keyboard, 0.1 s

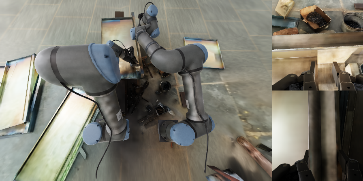R 3 667 832, -39 87 30, 92 37 11, 51. L 19 717 532, 69 72 4, 5 0 -100, 31. Camera 948, 1 94 33, 100 -1 0

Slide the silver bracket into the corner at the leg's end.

R> x40 L> d2 w1 e4
